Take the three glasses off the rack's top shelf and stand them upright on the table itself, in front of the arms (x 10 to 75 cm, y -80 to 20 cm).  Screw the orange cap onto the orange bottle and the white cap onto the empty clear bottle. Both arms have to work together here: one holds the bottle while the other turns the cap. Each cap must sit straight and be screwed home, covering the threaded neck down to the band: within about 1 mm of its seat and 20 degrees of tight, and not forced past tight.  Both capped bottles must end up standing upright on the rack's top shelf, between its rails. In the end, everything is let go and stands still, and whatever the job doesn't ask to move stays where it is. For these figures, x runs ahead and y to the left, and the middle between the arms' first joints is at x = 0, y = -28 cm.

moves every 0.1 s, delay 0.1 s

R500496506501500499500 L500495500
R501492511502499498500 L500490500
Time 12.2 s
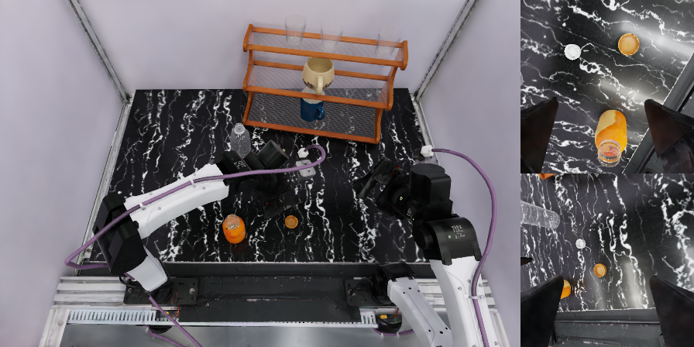C560 R559680341482557580584552482091 L505699354547583531534515407092

R503481527505499495500 L503481503498497496500
R504468541510498493500 L506471507496494492500
R507450564517497489500 L513465515491487482500
R511438580522497487500 L516465519484480474500
R515435591525497484500 L518470526475474463500
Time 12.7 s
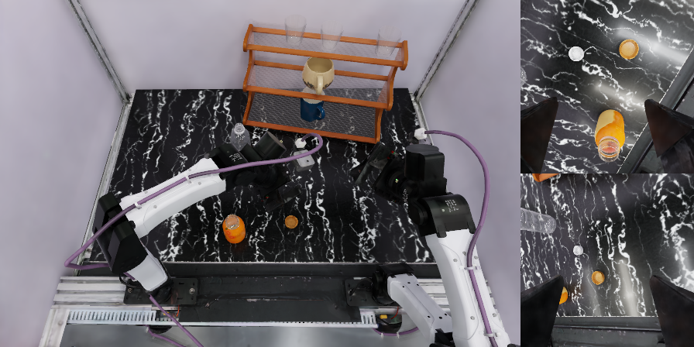C560 R560677352484559579587546483091 L505694356550581531542509410092

R518436596526497482500 L523470532470470454500
R521442597526497481500 L520463538466470445464
R524440597527498480500 L515458538463472441464
R528445599527499479500 L500443533462478437474
R530450600526499478500 L488426530463483434500
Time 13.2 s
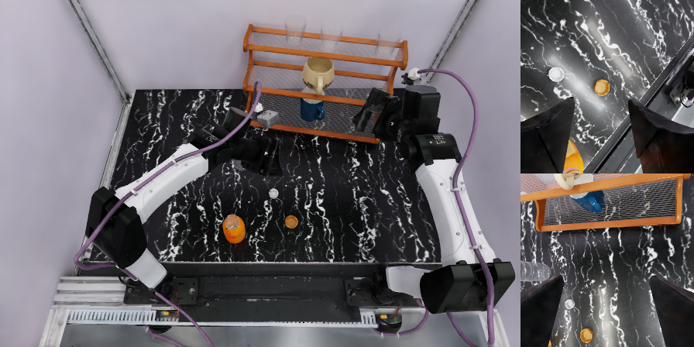C560 R567666391492546588595530494091 L504692373574560531566445449057

R534458598526500478500 L467418516465492436500
R537461596525501477500 L451415503467500440500
R535465583524501479500 L446424485473508451500
R533465572522501480500 L446436472478514461500
R526465551520501484500 L461450466486517474500
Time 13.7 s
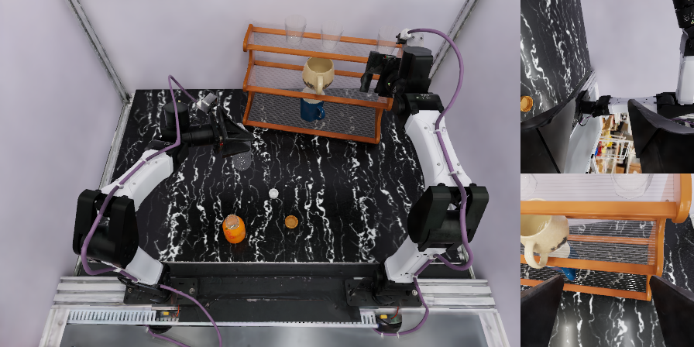C560 R578667423499534594599511497091 L487678381592521532524403493057

R520463537518501487500 L473462466492517483500
R513463521515501491500 L487471473498514491500
R508463513513501494500 L494479479501510495500
R507466508511501496500 L497484484502506497500
R506469506510501497500 L498488489503504498500
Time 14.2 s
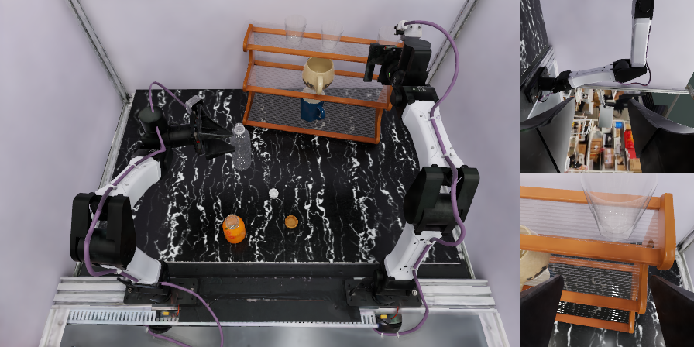C560 R583666434502526597600500498091 L479669374598505519505400504057

R506472505509501497500 L498490491503503499500
R506473505509501497500 L498491492503502499500
R505476504508501498500 L498492494503501500500
R503483503505500499500 L499494496
R501492501 L499498498
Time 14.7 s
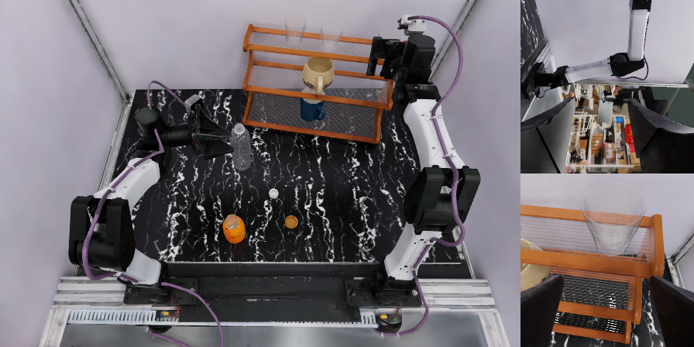C560 R584661436503519598600498497091 L479666372599504517504400501057

R500498500
R499503500 L500503502
R499505499 L500503502
R499504499 L500502502
R499505499 L500502502
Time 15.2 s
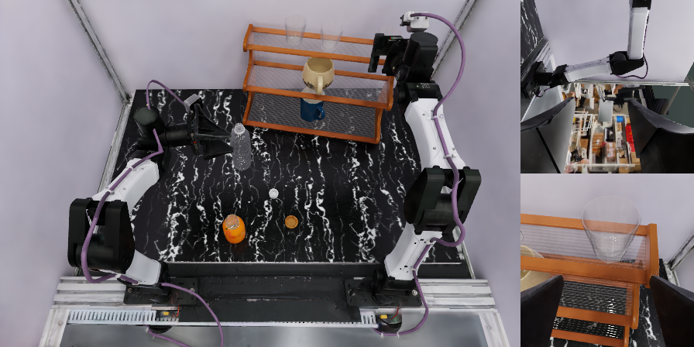C560 R584658436503517598600498497091 L479666372599504516504400502057

R500504499 L500501502
R500504499 L500501502
R500504499
R499504499
R499504500
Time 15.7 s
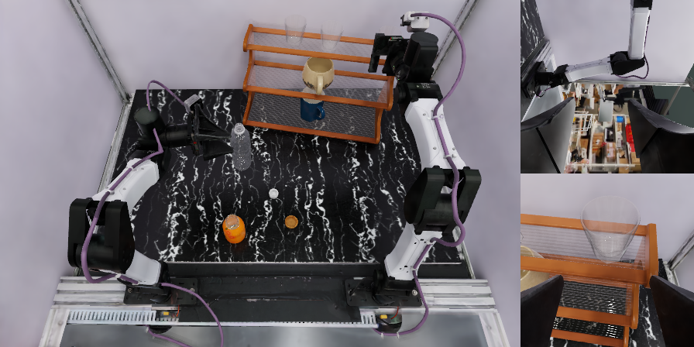C560 R585658436504517598600498497091 L479666372599504516504400501057

R499504500
R500503503
R501502507500500500500
R502500517
R504497524
R504495531502501500500
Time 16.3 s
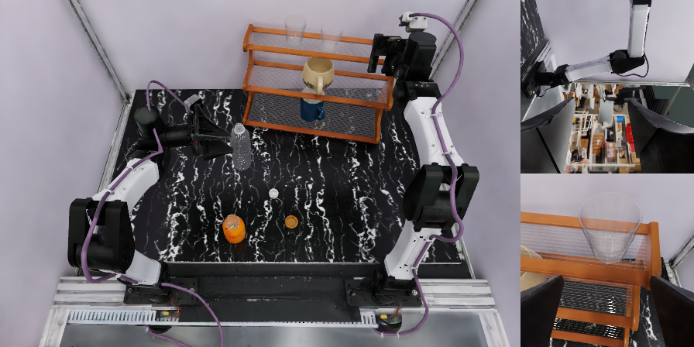C560 R585660440504518598600498497091 L479666372599504516504400501057

R504497533
R503500529
R502501525
R502502516
R501498511
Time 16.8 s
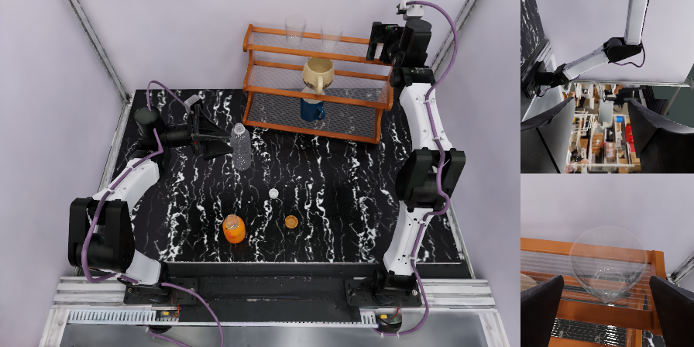C560 R586661452504517598600498496091 L479666372599504516504400502057

R501496505
R501495502
R500495500
R500496500
R500496500
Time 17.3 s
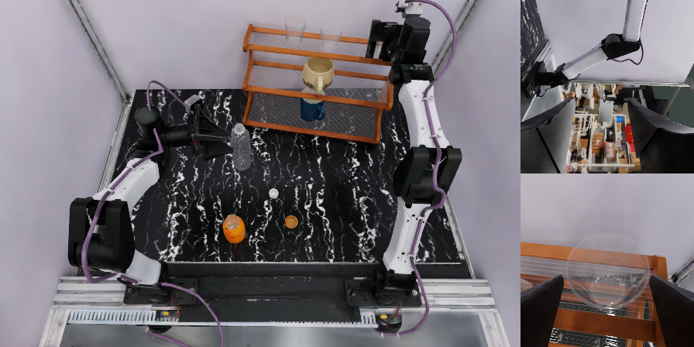C560 R586661453504518598600498496091 L479666372599504516504400501057

R500495500
R500495500
R500496500
hold
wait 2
R500500500500500500460
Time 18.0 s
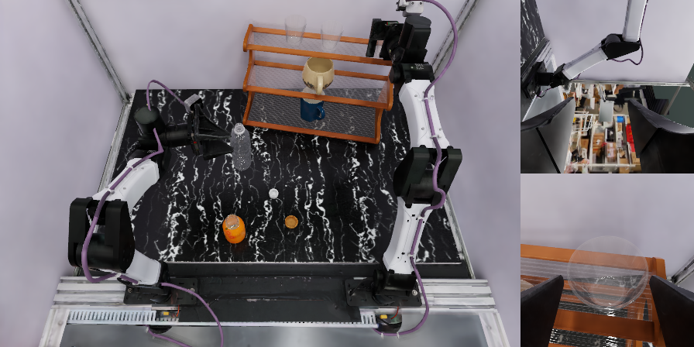C560 R586660453504517598600498496091 L479666372599504516504400501057

R500500500500500500460
R500500500500500500460
R500500500500500500469
R499500500500500500469
R499500500500500500469
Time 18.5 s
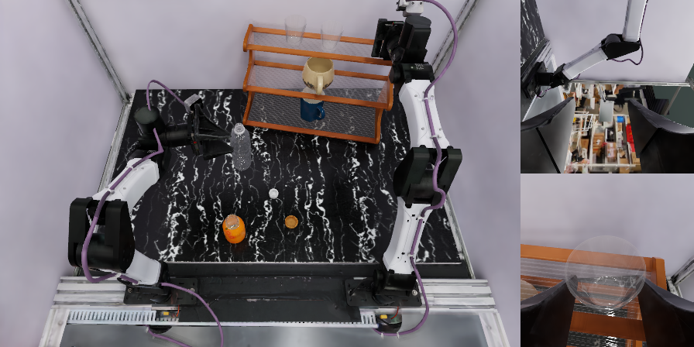C560 R586660453504517598600498496062 L479666372599504516504400501057

R499497500
R500494500501500500490
R500485500502500500490
R500476500504500500490
R500465499505500499490
R499457497507500499490
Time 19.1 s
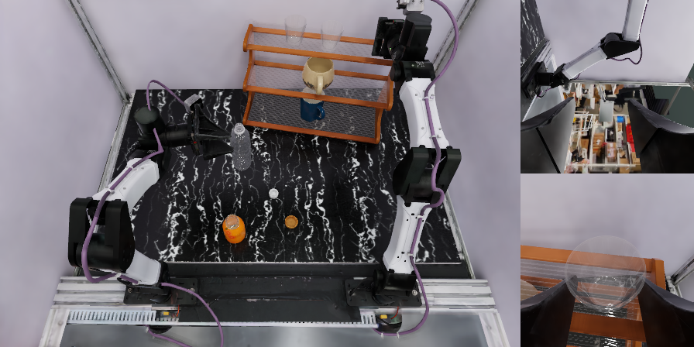C560 R586659454504518598600498496062 L479666372599504516504400501057

R499456493507500499490
R499462489506500499490
R500472483504500500490
R499476478503500500490
R498475466504500500490
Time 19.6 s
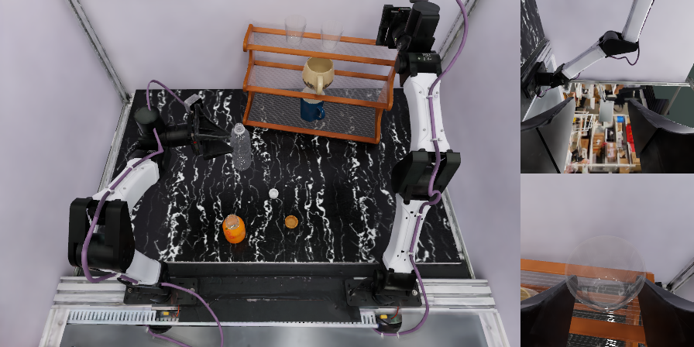C560 R586651453504515599600498496062 L479666372599504516504400501057

R496467454506500499490
R496458442509500499490
R496447438514500499490
R500457440515501499490
R504474445514501499490
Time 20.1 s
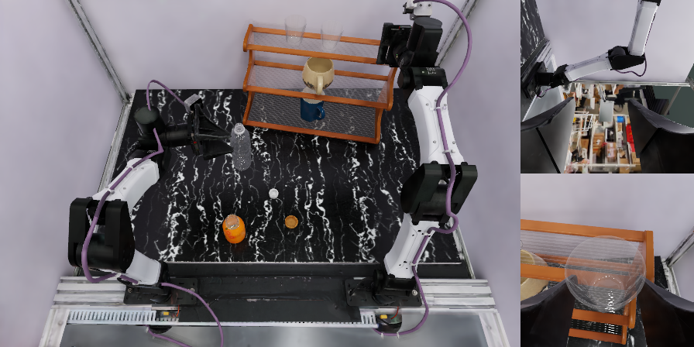C560 R585653434504521598600498496062 L479666372599504516504400501057

R511501456512503499490
R518522465510504499490
R523539471509505499490
R524545474509506499490
R523543469511506499490
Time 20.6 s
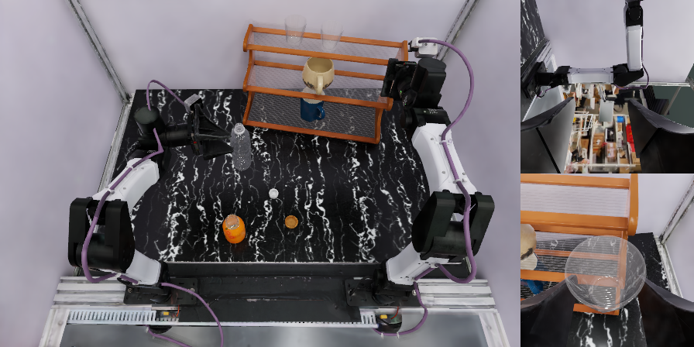C560 R590670419509524597600498492062 L479666372599504516504400501057

R521537465513506498490
R519534463515506498490
R518531465516506497490
R517534471516505497490
R516538475515505497490
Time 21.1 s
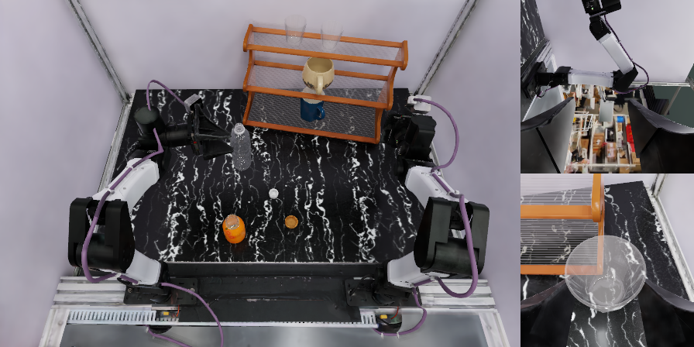C560 R597702402516529594599498484062 L479666372599504516504400501057

R515536482515504497490
R513539487513504497490
R509533492512503497490
R506522495513502496490
R505507500515501496490
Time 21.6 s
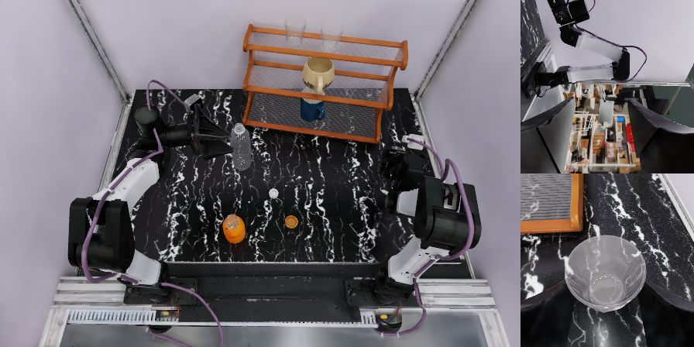C560 R601731392521530593598498479062 L479666372599504516504400501057

R505499502515501496490
R504499500512501497490
R502503497508501498490
R501504495504500498490
R500505493
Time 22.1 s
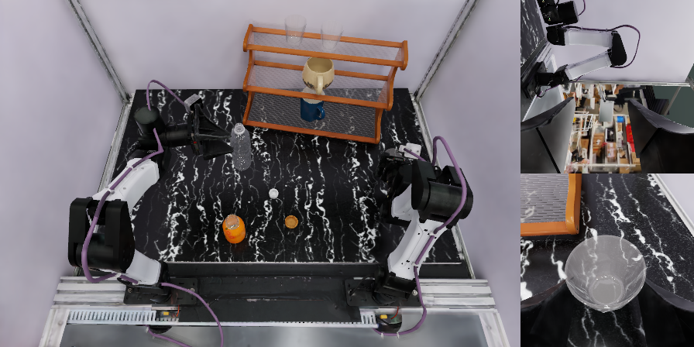C560 R602733396522517596597498478062 L479666372599504516504400501057

R500505492
R500505491
R500505491
R500505491
R500505491
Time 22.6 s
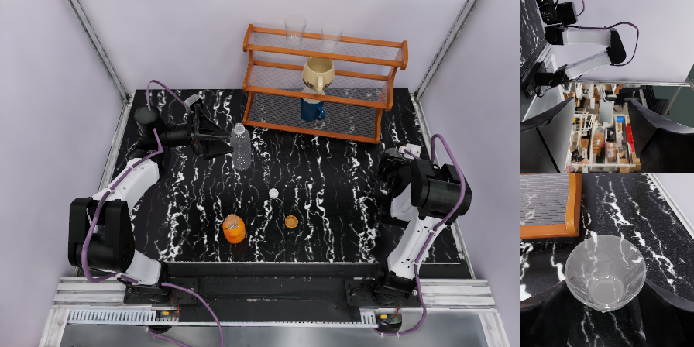C560 R602733395522516596597498478062 L479666372599504516504400501057

R500505492
R500505495
R500505497
R499505498
R499505498
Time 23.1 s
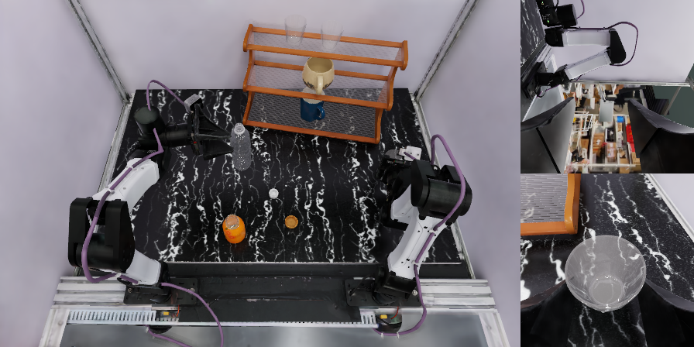C560 R602733394523515596597497477062 L479666372599504516504400501057

R499505498
R499505499
R500505499
R500505499
R499504499
R499504499
R500504499
R500504499
R499504499499500501529
R500504499499500501529
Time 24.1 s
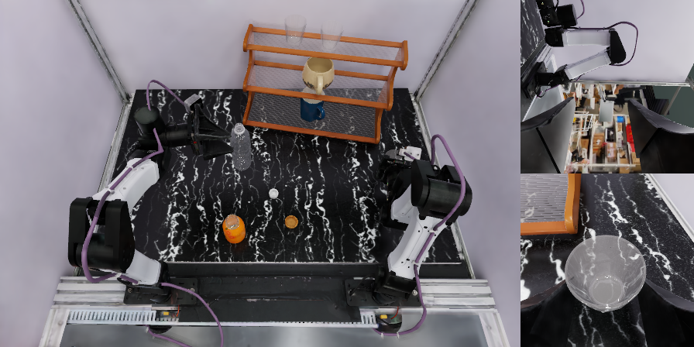C560 R602733394522515596597497478062 L479666372599504516504400501057

R500504499499500501527
R501492503503500500500
R501483506506500499500
R501483506507500499500
R501483506507500499500
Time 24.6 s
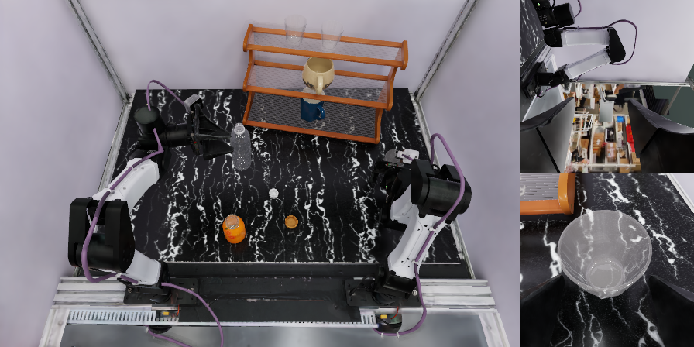C560 R602739392522523595597498478089 L479666372599504516504400501057

R500481506507500499500
R500480504506500499500
R499476501504500499500
R499472499504500499500
R498470494
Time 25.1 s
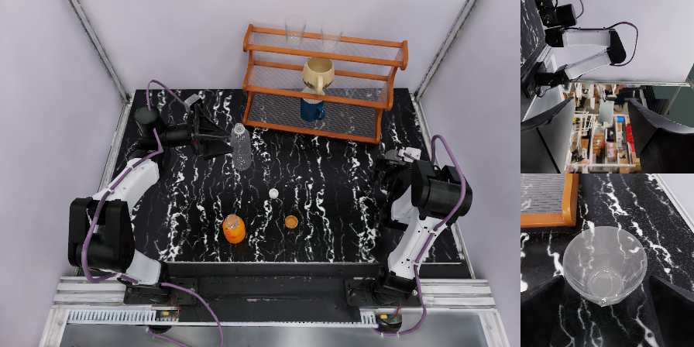C560 R602731393523515596597497477089 L479666372599504516504400501057

R496473489
R494478487495500503500
R492480487494500504500
R484488492490498509500
R477496496487497515500
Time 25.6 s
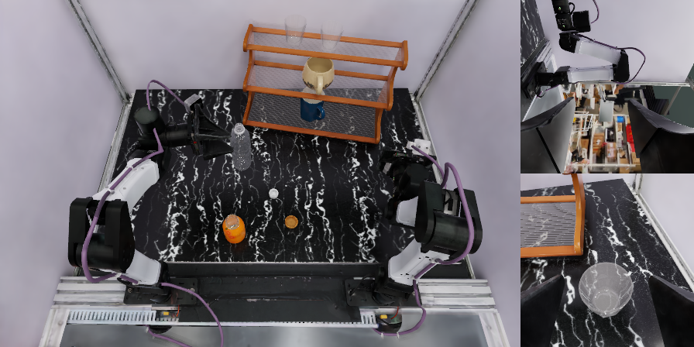C560 R602716391523510597597497477089 L479666372599504516504400501057

R463501502482496523500
R452498507480495528500
R440499504476495534466
R435504498471497537466
R428514491465500539476
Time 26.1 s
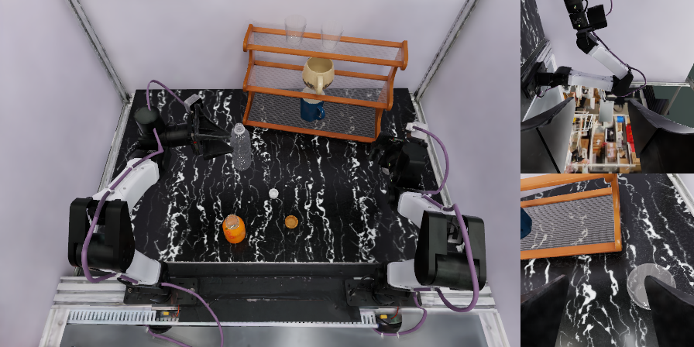C560 R584707394509529595596522484057 L479666372599504516504400501057

R423519487461502540500
R417528484456506539500
R415537483452510537500
R413546476448515532500
R413546470446519527500
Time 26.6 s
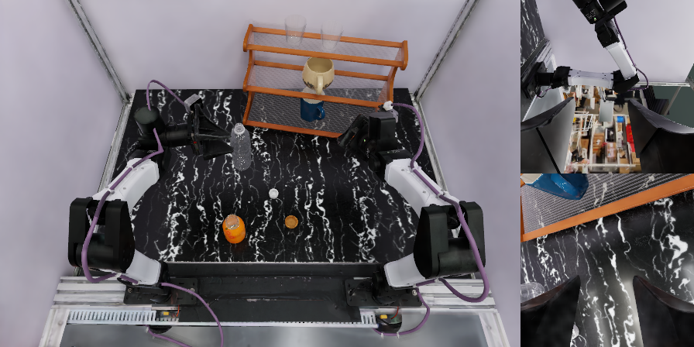C560 R551707395487565575579552469056 L479666372599504516504400501057

R416541461447523520500
R421536456447527513500
R428535447449530505500
R435534440450532498500
R451532438456531492500
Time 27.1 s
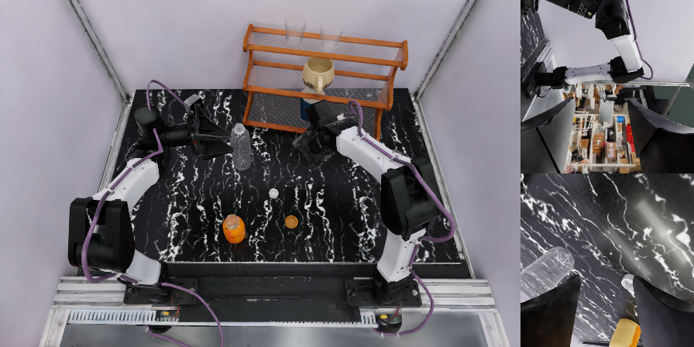C560 R518715388483590539561541432056 L479666372599504516504400501057

R465528440461529487500
R483521450470524486500
R494514461477519487500
R505510471484513489500
R509506478488509491500
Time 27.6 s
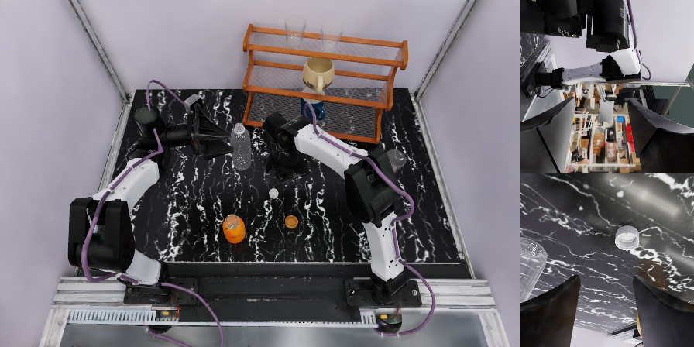C560 R501722376494599510543512411056 L479666372599504516504400501057

R510506484491506492500
R508505486492504493500
R507505488493502494500
R507506488493502494500
R507506488494501494500
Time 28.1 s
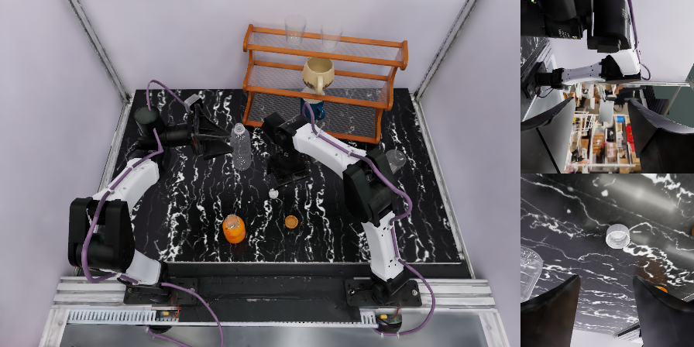C560 R502722375498600506538506408056 L479666372599504516504400501057

R506504489495501495500
R504501492497500497500
R503499496
R502500499
hold
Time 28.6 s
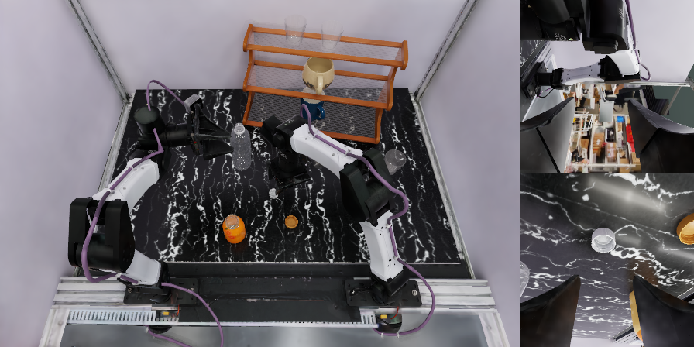C560 R503723372502600500537500407056 L479666372599504516504400501057

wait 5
R500505502
R500510502
R499523503
R499536503
R500543502
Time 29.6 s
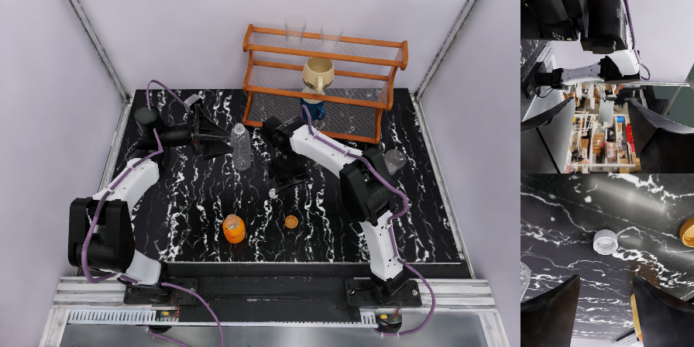C560 R503726372502600502537501407056 L479666372599504516504400501057

R499545503
R499534503
R499523504
R499513503
R500510502
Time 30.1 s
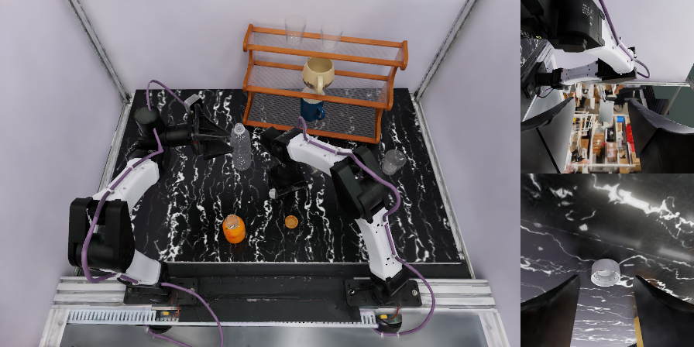C560 R502736373502600502537501407056 L479666372599504516504400501057

R502509499
R503510498
R503510498
R503509498
R503508498
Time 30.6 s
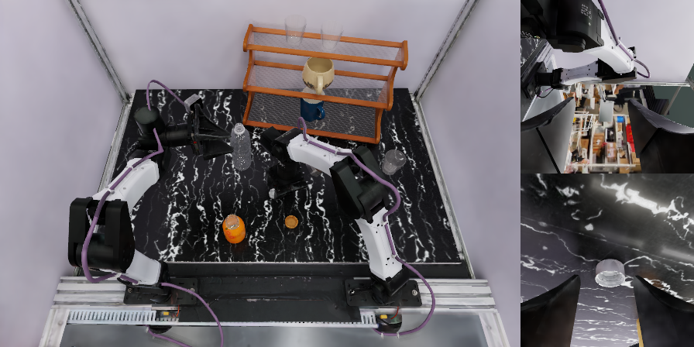C560 R502737373501600502537502407056 L479666372599504516504400501056

R502506498
R501503499
hold
hold
hold
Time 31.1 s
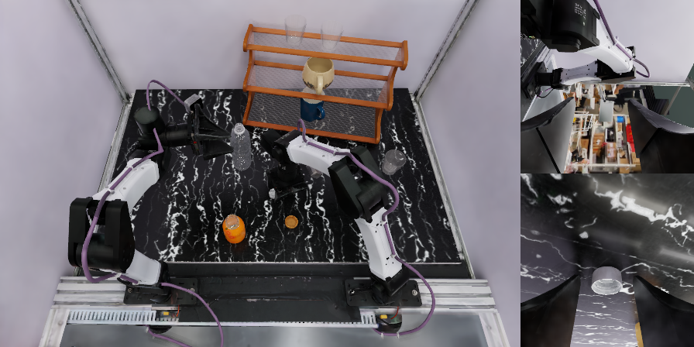C560 R502739373502600501537501407056 L479666372599504516504400501056

hold
R500499500500500500460
R500500500500500500460
R500499500500500500470
R500499500500500500487
R500500500500500500487
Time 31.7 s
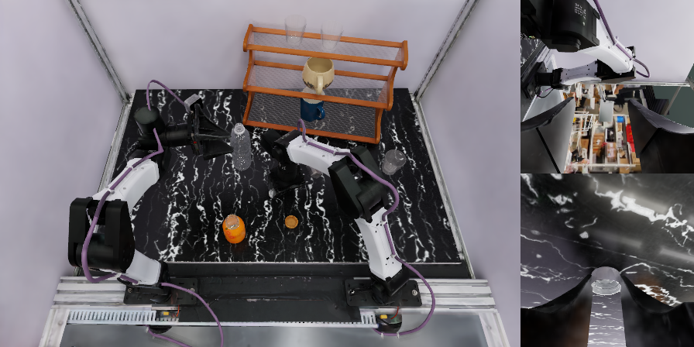C560 R502739373502600501537501407028 L479666372599504516504400501056

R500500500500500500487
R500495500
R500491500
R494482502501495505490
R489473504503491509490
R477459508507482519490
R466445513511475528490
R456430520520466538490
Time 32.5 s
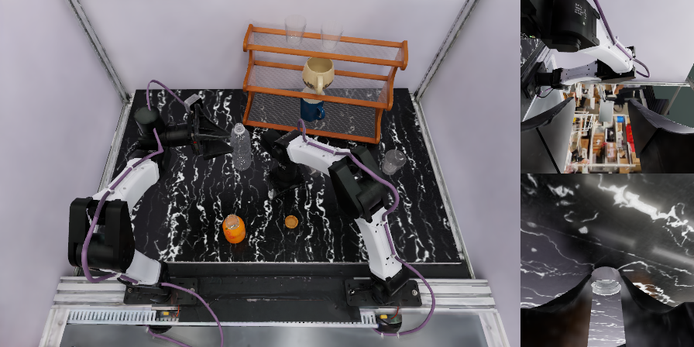C560 R500737371495600500548503412028 L479666372599504516504400501056

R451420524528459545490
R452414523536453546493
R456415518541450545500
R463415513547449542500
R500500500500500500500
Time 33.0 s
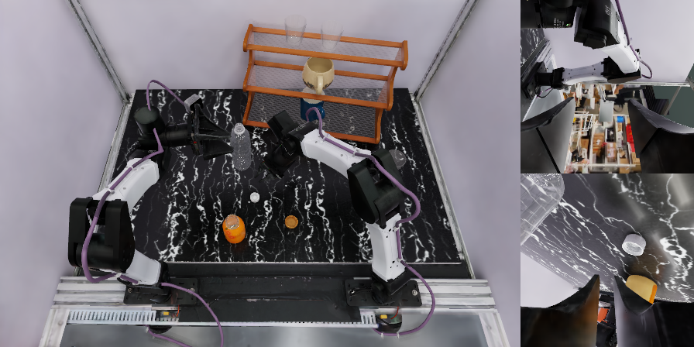C560 R490716376447584515569553451015 L479666372599504516504400501056

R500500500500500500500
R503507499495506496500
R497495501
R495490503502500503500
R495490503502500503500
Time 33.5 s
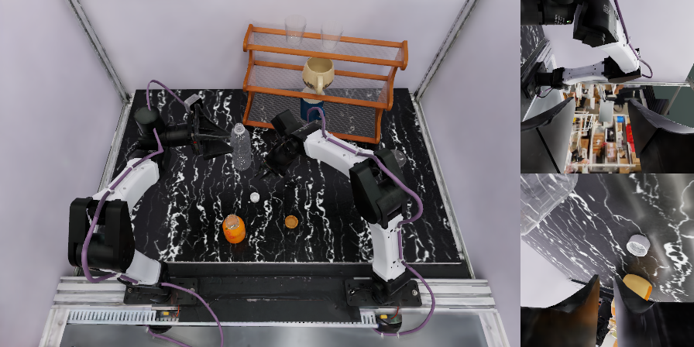C560 R491718376449585514570550449015 L479666372599504516504400501056

R496488500504496502540 L496496500
R497487496505492501540 L491492500500498500500
R501483487509483497529 L481483499500494500500
R504478479513474494500 L473475496500491499500
R510469469518461491500 L469466491502490499500
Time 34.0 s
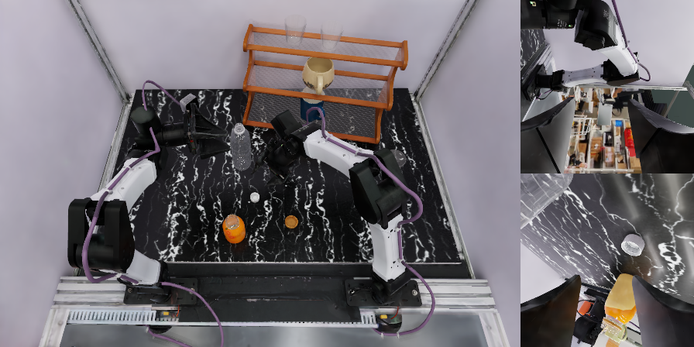C560 R493719372452587511577548458055 L474665374597505522504400503056

R514459463523451489500 L469463486502490500500
R519452463525442489500 L476470486500493500500
R522451464526437488500 L483479488499495500500
R518461475524433488500 L492489490
R514473483521432486500 L497496493
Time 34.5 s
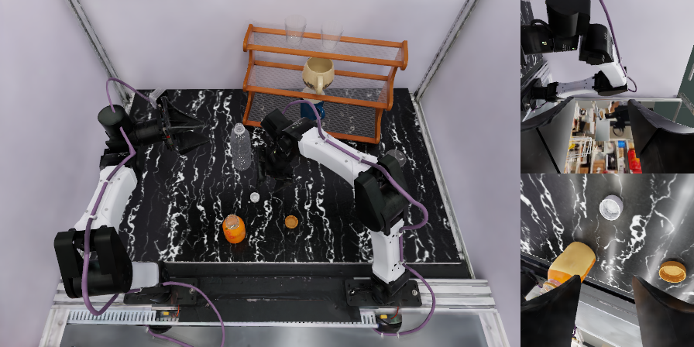C560 R498712360460592504591539516055 L464654372594503534504400500056

R501489497519431485500 L499497493
R491508507516431484500 L500496493
R484527511512432482500 L500496493
R482534512510433482500 L500496493
R484528510508440485500 L500496494
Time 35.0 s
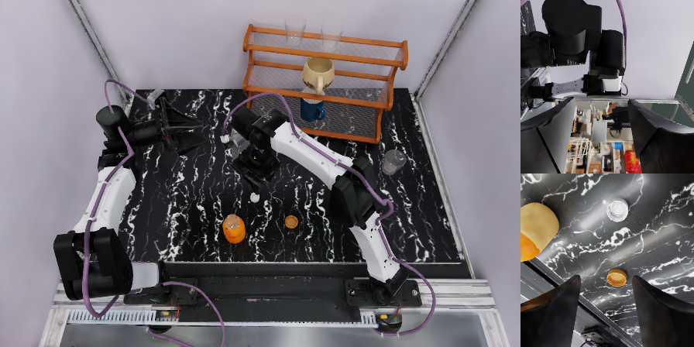C560 R495712362475597497553516584055 L464654371594504534503400502056

R487520508507447488500 L500497495
R494510504504460491500 L500498498
R499504501503470493500
R504499498501481495500
R507496496499489496500
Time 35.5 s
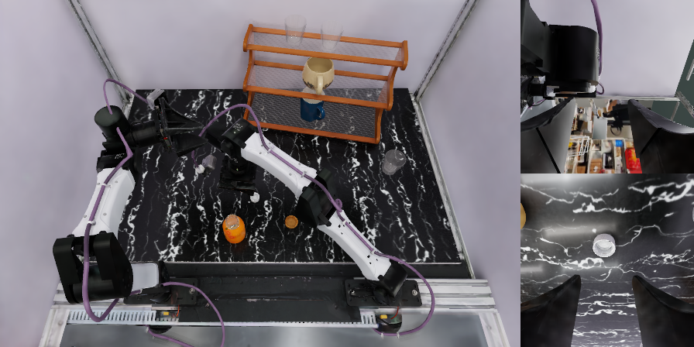C560 R490722368489599495503505600055 L464653370594504533503400501056

R503494497499493498500
R500495498500496500500
R501497496499497499500
R501497495
R500497496
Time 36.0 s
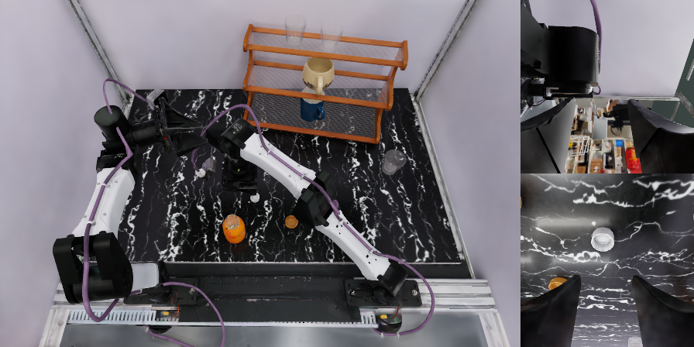C560 R491721368491599495496505600055 L464653370594504533503400501056

R500498496
R502499496
R504500496
R504500496
R504500496
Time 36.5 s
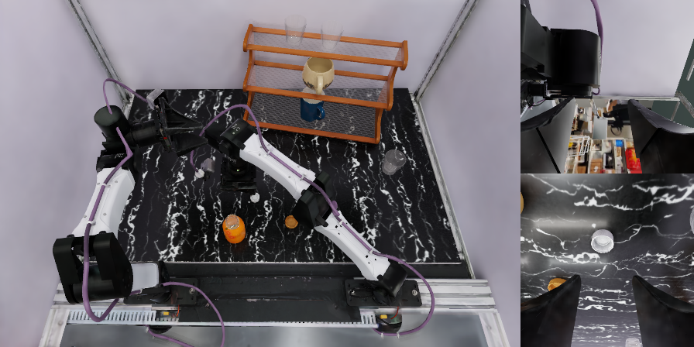C560 R490721369490599496495504600055 L464653370594504533503400501056

R504499496
R505499496
R505504495
R506509494
R506519493499502498500
R494516501506502505500
